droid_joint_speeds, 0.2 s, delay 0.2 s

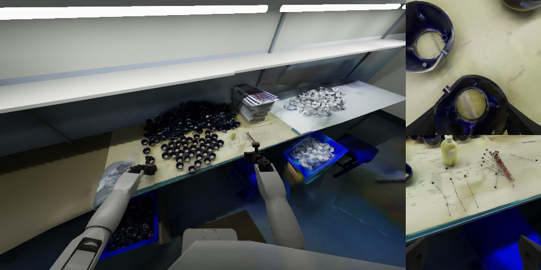R joints 5 -8 -1 98 0 -41 -1, 600 -292 197, 79 -9 -60, -1 -99 13, 89. L joints 1 36 -11 -68 26 37 15, 549 477 31, 48 -7 -87, -13 -99 1, 64. Torso joints -135. Base. Camera 157 62 913, 65 0 -76, 0 -100 0

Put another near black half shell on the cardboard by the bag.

[0.00, 0.00, 0.00, 0.00, 0.00, 0.00, 0.00, 0.01, 0.00, 0.00, 0.00, 0.00, -0.01, -0.01, -0.01, 0.00, 0.000, 0.000, 0.000, 0.00]
